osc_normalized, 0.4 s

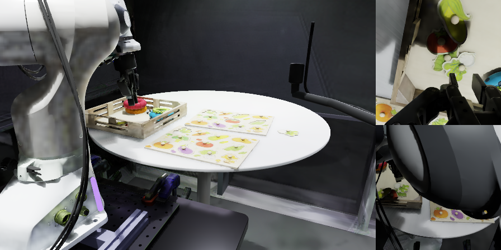R 528 191 95, 4 -14 -99, 97 22 0, 27. Camera -346 -408 371, 86 38 -33, 40 -92 0

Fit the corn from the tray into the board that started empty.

[-0.064, 0.204, -0.073, -0.019, 0.003, 0.024, 0.39]
